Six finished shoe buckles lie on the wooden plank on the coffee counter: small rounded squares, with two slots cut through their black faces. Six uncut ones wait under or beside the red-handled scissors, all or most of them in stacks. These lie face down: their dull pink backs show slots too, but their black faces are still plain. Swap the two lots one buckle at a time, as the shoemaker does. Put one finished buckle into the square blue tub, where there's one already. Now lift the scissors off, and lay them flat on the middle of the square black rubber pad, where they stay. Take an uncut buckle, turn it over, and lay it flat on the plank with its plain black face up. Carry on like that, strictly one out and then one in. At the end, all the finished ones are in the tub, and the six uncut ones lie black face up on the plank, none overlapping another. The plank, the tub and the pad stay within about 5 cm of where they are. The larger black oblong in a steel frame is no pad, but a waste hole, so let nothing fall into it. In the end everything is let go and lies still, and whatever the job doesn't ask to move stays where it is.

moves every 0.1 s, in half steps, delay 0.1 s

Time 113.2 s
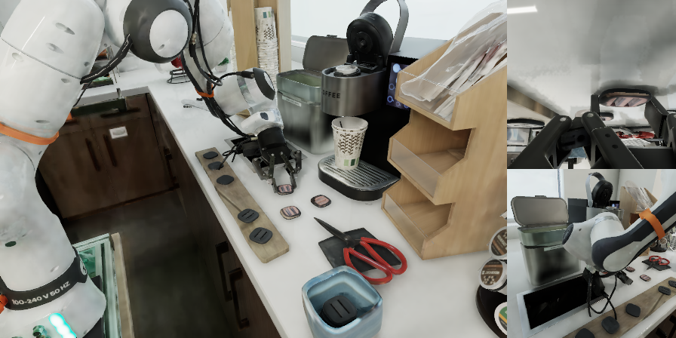C529 R511617430518564425597500523045e449504396

R502500500
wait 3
R502482500
R502464500
R498432500505500503490
R491404497511500504490
R472406493531500513490
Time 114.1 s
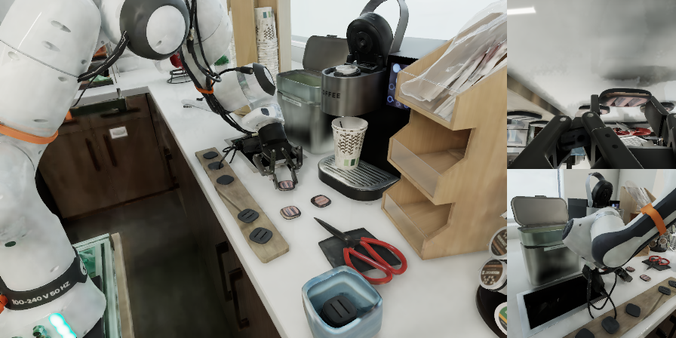C529 R512613431518565427597499524045e447501395

R459418487550500518490e419384409
R448448483567498523490e400376392
R442470474575496523490
R436484469579496522490
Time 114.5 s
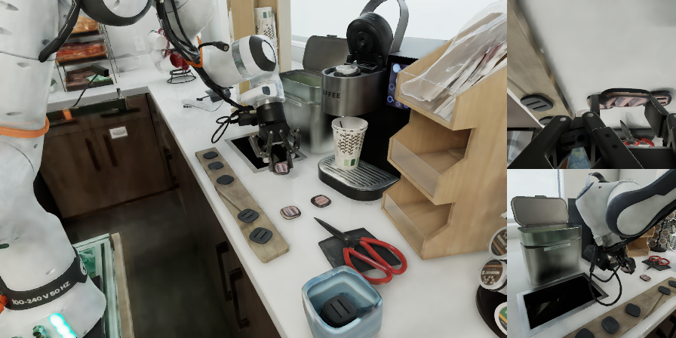C529 R508603433510584447597504524045e439488384

R432494470581496522490
R432496470581496522490
R432494473581496520490
R435494477580496518490
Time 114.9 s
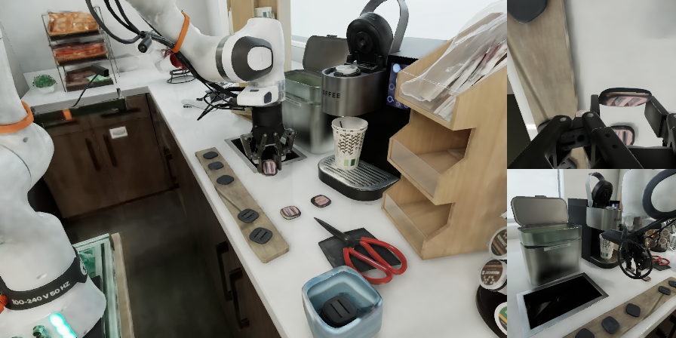C529 R500602431496599490596507528045e424476371

R438494483580496518490
R441496486580496518490
R445496489583496520490
R448496493583494522490
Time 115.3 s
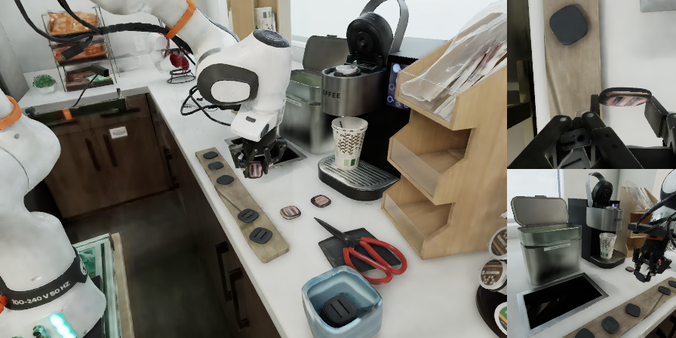C529 R491602429484593533595506531045e414472367

R447492499585494523490
R448490505584494526490
R453490510584494526490
R464498513573494524490
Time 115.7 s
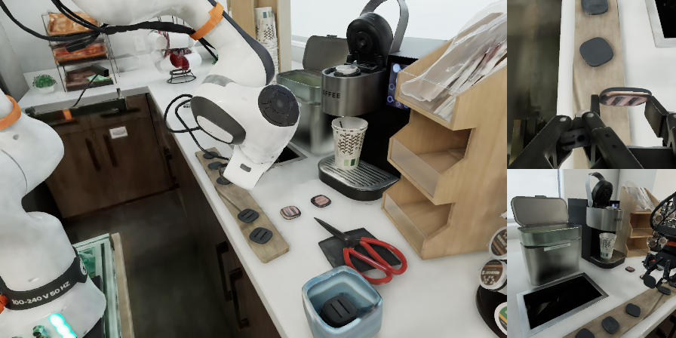C529 R482602426474570567594502535045e416473363

R474504515563494521490
R487518517544496517490
R500528520528498511490
R508534523518498509490
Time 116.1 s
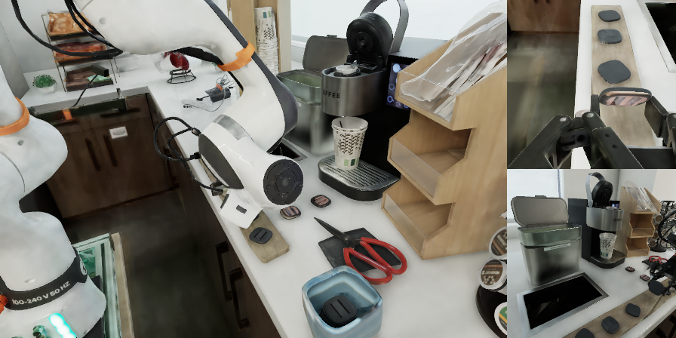C529 R476605425468548582593499537045e427476359

R510536523514498508490
R514530520509498506490
R515524516507500505490
R517516513505500503490
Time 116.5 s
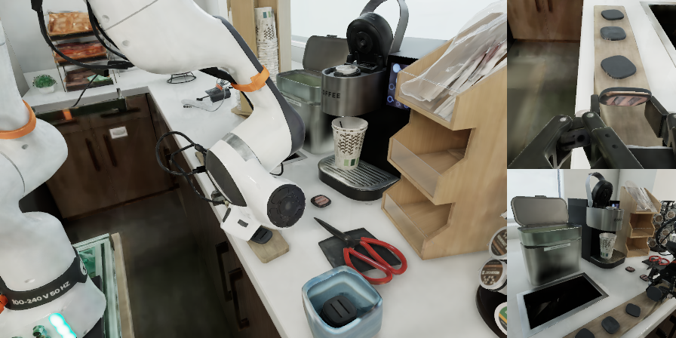C529 R475610426466543583592499538045e435480357

R515508514
R514502512
R514500512
R512500512
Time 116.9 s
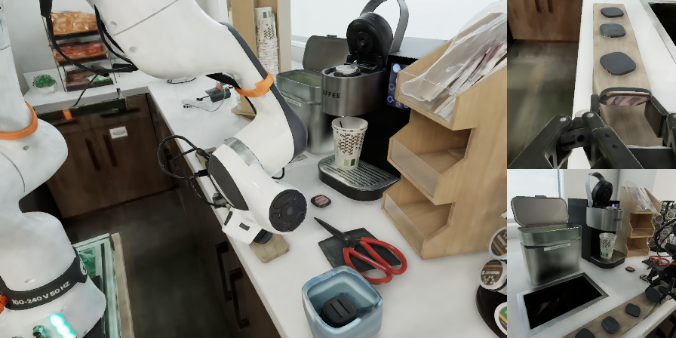C529 R476611426466543584592499538045e437481357

R512502512
R510502512
R506502511
R501500508
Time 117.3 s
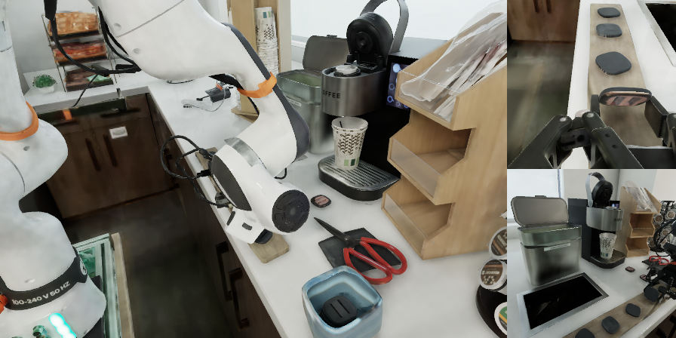C529 R477611427466542584593499538045e438482357

R499498504
R498496502
R498494500
R498494498
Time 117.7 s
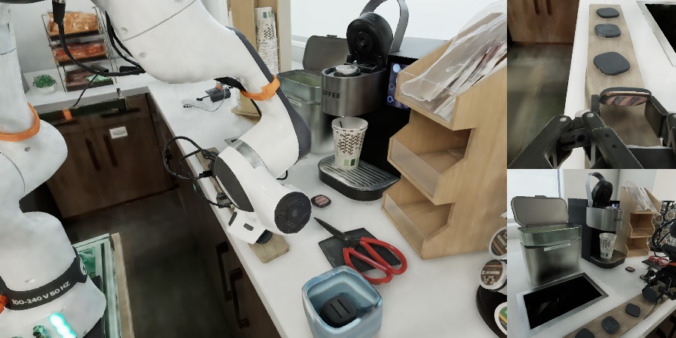C529 R478612428466541584592499538045e439483357

R498494498
R498494498
R498496498
R500496498
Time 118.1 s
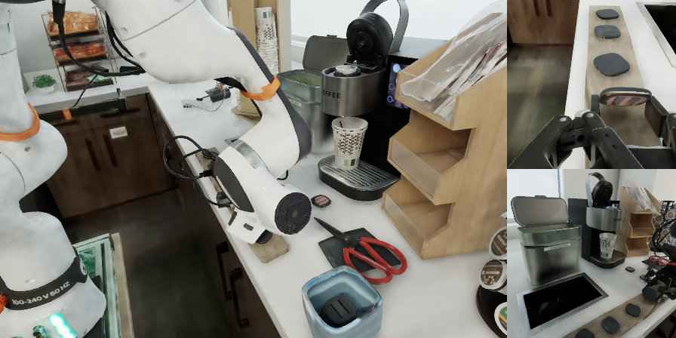C529 R477612428465541584593500538045e439483357

hold
R500500498
R498504498
R498504498500500500514
R498504498500500500513
R498504498500500500513
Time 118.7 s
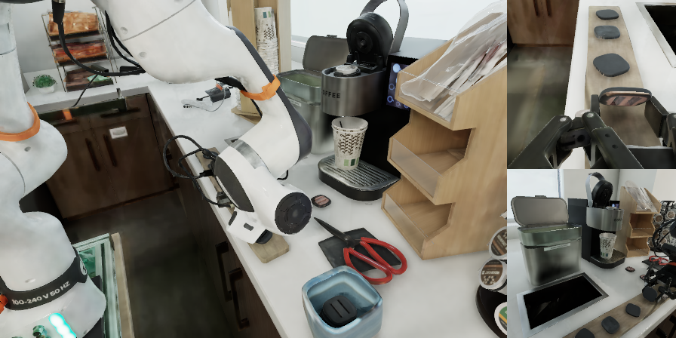C529 R478612428465541584593500538048e439483357

R498504498500500500507
R498504498
R498504498
R498504500
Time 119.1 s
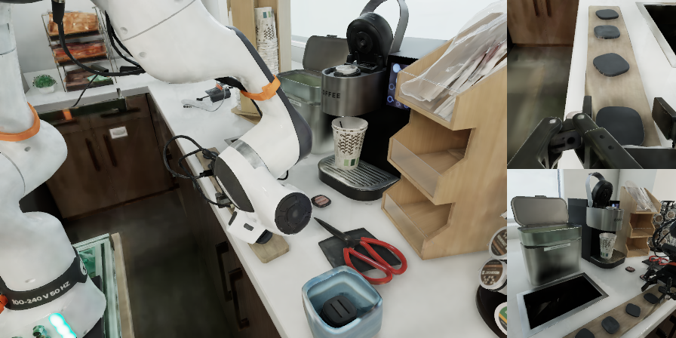C529 R478612428466541584593500538058e439482357

R498504500
R498504500
R498504500
hold
R498492500
R498482500
R501462494493498495527
R504444487486494490527
R507438470468488477525
R506442456450480468516
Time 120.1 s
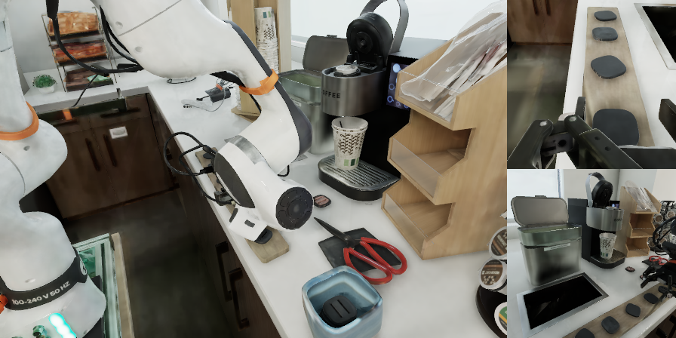C529 R479609427466543583592499538073e436481357

R506460444436478459507
R508474440426476452500
R507488436424476449500
R510498431424476449500
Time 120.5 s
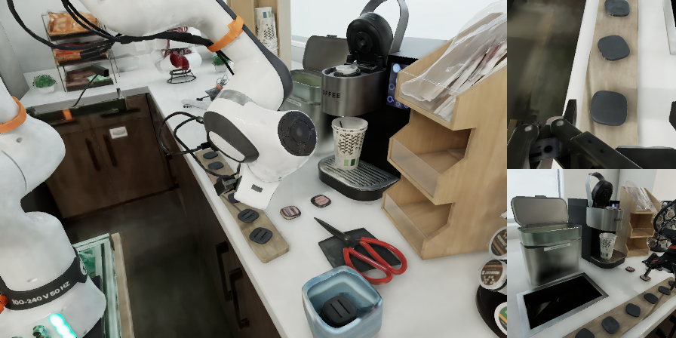C529 R482604420467570564586495550084e420474362

R512504429426476448500
R516506428428476448500
R518512432432476451500
R519518438437478452500
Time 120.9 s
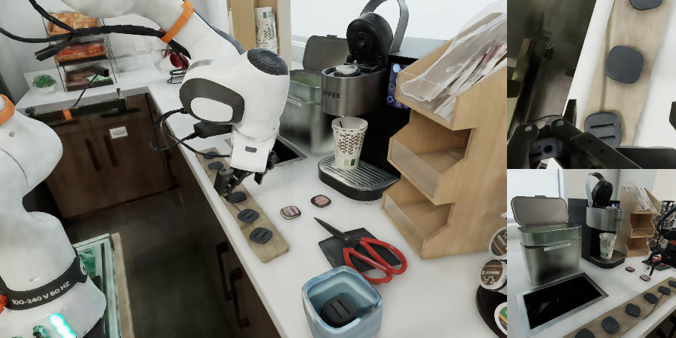C529 R484605411481594529578496563084e406471366

R516530452451482462500
R514540463464486470500
R512544474478492481500
R513546481490496488500
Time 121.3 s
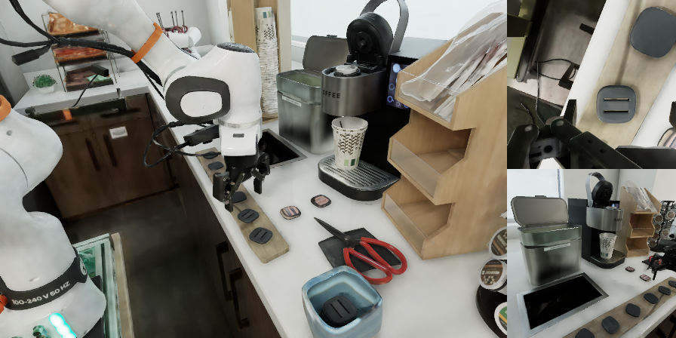C529 R485610405496600504571500570084e402470368

R514538489495498493500
R515530495497498494500
R516518501
R515510503
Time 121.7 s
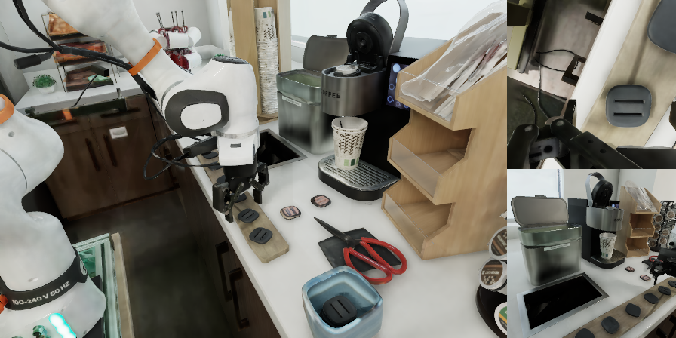C529 R484615403498600500571501570084e405471368

R515504503
R515502503499496496500
R515500503499496494500
R515500503499496494500
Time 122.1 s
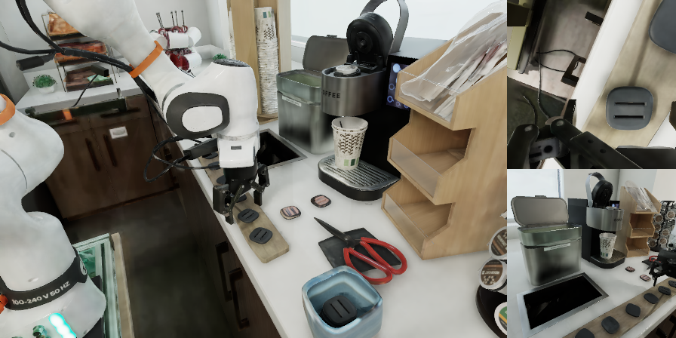C529 R485616403498600500571501570084e407471368

R513500502
R509500503
R506500501
hold
